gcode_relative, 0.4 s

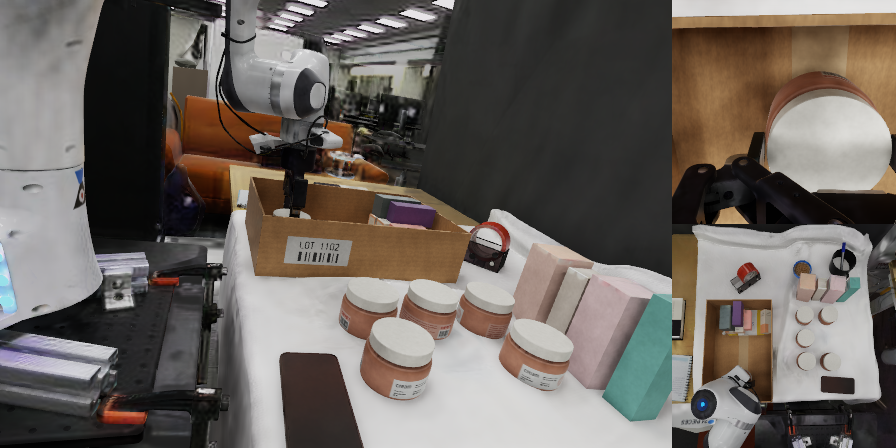R 357 367 72, 1 -1 -100, 2 100 -1, 89. Camera 183 -450 347, 31 90 -31, 95 -27 19

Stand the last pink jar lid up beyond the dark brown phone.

G91 G1 X0.0 Y-0.2 Z-0.2
